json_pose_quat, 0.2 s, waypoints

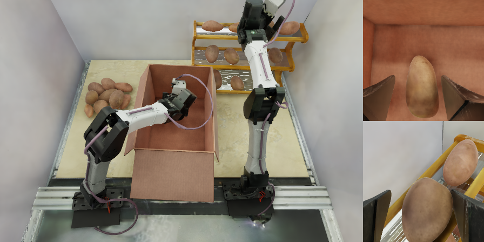R 623 -434 333, 61 -79 -11, -79 -59 -14, 88. L 386 -17 65, 76 5 -64, -5 -99 -13, 68. Camera -122 -17 859, 48 -4 -88, -6 -100 1
{"right": {"position": [0.623, -0.434, 0.333], "rotation": [0.250, 0.644, -0.375, 0.618], "gripper": 0.088}, "left": {"position": [0.386, -0.017, 0.065], "rotation": [0.050, -0.905, 0.049, -0.420], "gripper": 0.068}}

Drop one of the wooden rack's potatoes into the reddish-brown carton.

{"right": {"position": [0.627, -0.436, 0.311], "rotation": [0.255, 0.658, -0.373, 0.603], "gripper": 0.084}, "left": {"position": [0.384, -0.014, 0.059], "rotation": [0.063, -0.897, 0.029, -0.436], "gripper": 0.071}}
